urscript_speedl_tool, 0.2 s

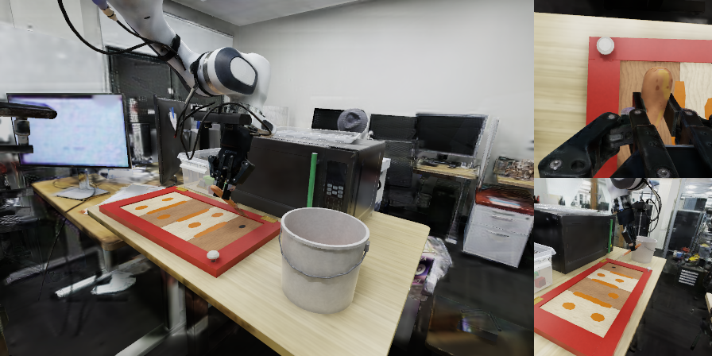R -98 213 592, -21 92 -35, -83 2 55, 23. Camera 354, 1 27 96, 100 -5 0

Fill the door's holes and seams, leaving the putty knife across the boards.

speedl(in_tool([-0.028, 0.000, 0.065, 0.01, 0.01, 0.01]), a=5)
rq_move(254)
